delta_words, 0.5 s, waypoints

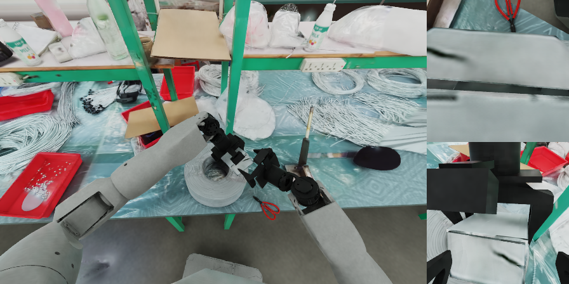R 128 545 306, -60 41 69, 66 -24 71, 89. L 86 609 357, 50 86 -11, -75 36 -56, 83. Base. Head 12 54. Camera 885, 0 81 58, 100 0 0

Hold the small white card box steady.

R left 8 down 6 near 4 tipnear 1 L left 1 down 1 away 1 close 3 B500500500
